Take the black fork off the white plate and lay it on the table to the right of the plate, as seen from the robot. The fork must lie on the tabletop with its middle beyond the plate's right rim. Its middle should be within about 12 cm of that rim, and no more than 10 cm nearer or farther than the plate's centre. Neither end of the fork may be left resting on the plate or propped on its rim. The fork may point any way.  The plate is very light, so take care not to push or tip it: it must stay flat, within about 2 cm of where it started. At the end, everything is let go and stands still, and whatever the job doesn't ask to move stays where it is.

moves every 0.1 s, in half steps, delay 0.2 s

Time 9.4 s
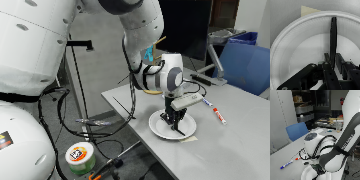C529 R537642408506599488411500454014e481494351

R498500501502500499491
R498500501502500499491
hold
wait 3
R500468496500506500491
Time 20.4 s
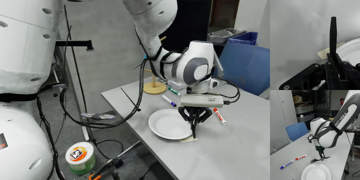C529 R554628390499600491403501525009e480488341

R520548452511554495491
R513544466509544496491
R506544478507538495491
R503538486505534496491
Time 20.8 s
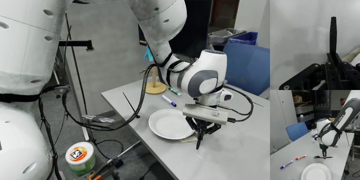C529 R559633381498600496413500549009e484489340

R500534491505530496491
R499528494505526496491
R499524494505518496491
R499522494503514497491
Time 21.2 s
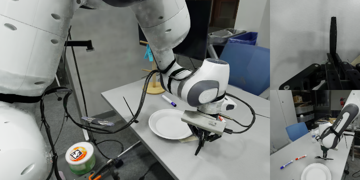C529 R560639379499600498421500561009e486492341

R498520495503510497491
R498518496503508497491
R499516498504508498491
R497514499504508498491
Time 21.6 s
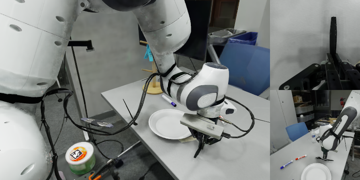C529 R560642378499600499423500564009e488493342

R498510501504508498491
R500508500504506498491
R499504503504506498491
R501504502504506498491
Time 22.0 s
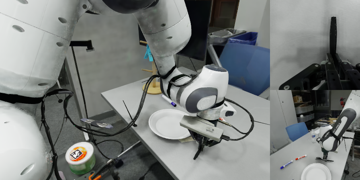C529 R559644378499600499423500564009e488494342

R502502504503506497491
R500502504503506497491
R499502503504506498491
R497502499
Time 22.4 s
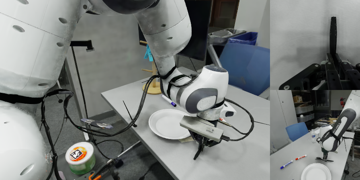C529 R560644378499600499424500565009e489494342

R496500495
R496500495
R497498497
R496498500
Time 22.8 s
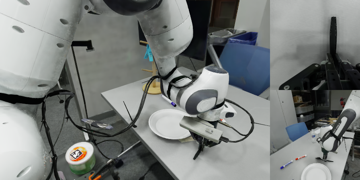C529 R560644378500600501425499567009e489494341

R497496499
R497496499
R497496499
R497496499
R497496499
R497496499
R499496498
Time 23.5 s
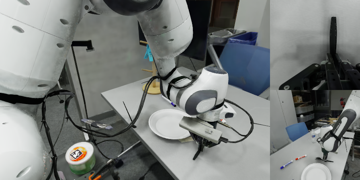C529 R560645378500600501425500566009e489494341

hold
hold
hold
hold
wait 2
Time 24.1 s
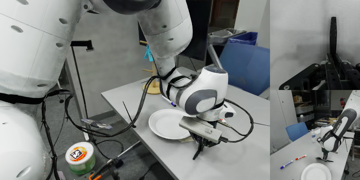C529 R559644378500600501425500566009e489494341

hold
R499500498498500501531
R499500498498500501531
R500500500498500501530
R500500500498500501521
R500500500500500500512
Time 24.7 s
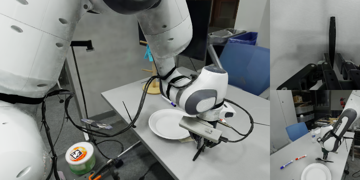C529 R560644378500600500425500566024e489494341

hold
hold
hold
hold
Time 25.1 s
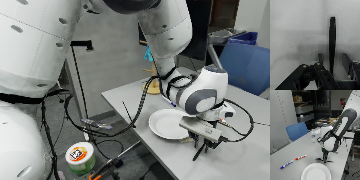C529 R560644378500600500425500566041e489494341

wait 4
R498484501
R498466501
R498430501
R497402499
R497382497
R494372496
R490386493
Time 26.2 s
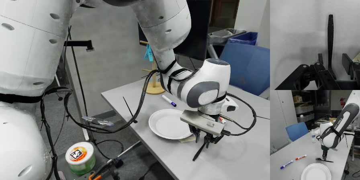C529 R560636379500600501425500566041e485490339

R490404493
R490442493
R493472494
R496494495
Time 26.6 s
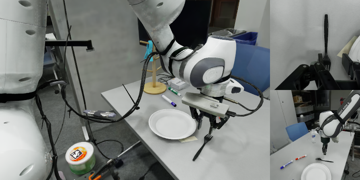C529 R560619379500600501425499566041e478482333

R498504495
R500504496
R503502497
R504502500
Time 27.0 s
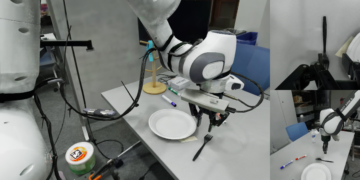C529 R559616378499600501425499566041e476480332

R504502500
R503502503
R503502503
R503502503
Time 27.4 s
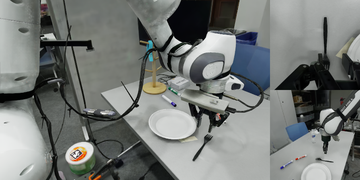C529 R559616378500600500425500566041e476480332

R503502503
R503500503
R503500503
R503502501
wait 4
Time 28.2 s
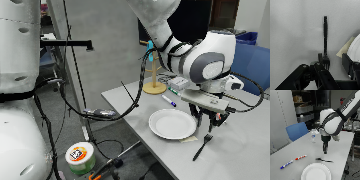C529 R559616378500600500425500566041e476480332

hold
hold
hold
hold
